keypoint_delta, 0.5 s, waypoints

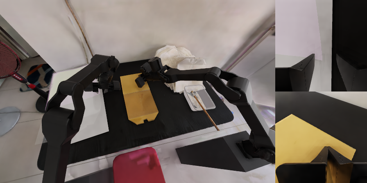R 20 515 480, -63 57 53, 64 0 77, 0. L -216 498 331, -42 91 3, 87 40 28, 34. Camera 530, 1 83 56, 100 -1 0

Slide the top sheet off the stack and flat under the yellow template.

R498497500502502499502502499 L501508501504501500496497498
